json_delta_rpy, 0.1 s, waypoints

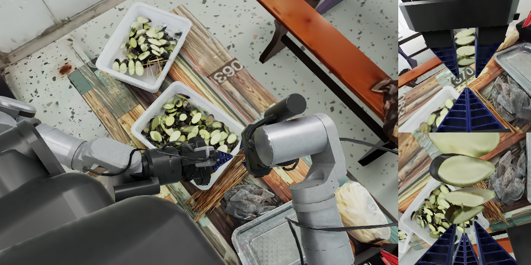R 365 77 209, 5 20 -98, -50 -85 -20, 32. L 334 98 205, 84 -40 -36, -49 -85 -20, 3. Camera 148 -2 930, 22 26 -94, 77 -63 0

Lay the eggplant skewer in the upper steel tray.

{"right": {"position": {"x": -1.1, "y": 0.8, "z": 0.2}, "rotation": {"roll": 0.0, "pitch": 0.2, "yaw": -0.1}}, "left": {"position": {"x": -0.5, "y": -1.3, "z": 1.4}, "rotation": {"roll": 0.0, "pitch": -0.1, "yaw": -0.2}, "grip": 0.00}}
